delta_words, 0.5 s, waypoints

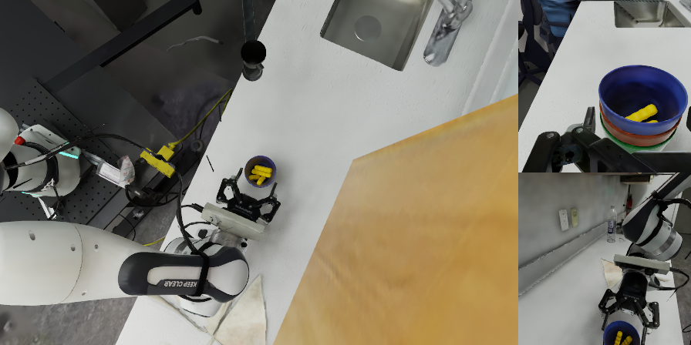R -2 876 55, 37 38 85, 92 0 -40, 88. Camera 966, 0 100 7, 100 0 0

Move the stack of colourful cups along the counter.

R right 9 down 8 away 18 tipaway 0 close 1
